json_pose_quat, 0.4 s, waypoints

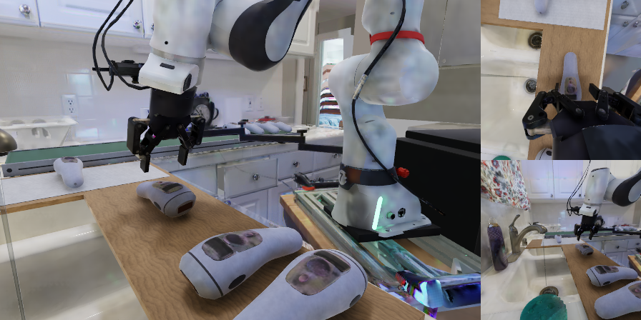R 458 33 102, 19 -28 -94, -84 -55 0, 76. Camera 400 591 237, -16 -96 -22, -99 17 0
{"arm": {"position": [0.458, 0.033, 0.102], "rotation": [0.082, 0.867, -0.468, 0.153], "gripper": 0.076}}

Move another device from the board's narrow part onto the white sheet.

{"arm": {"position": [0.469, 0.019, 0.029], "rotation": [0.082, 0.867, -0.467, 0.152]}}
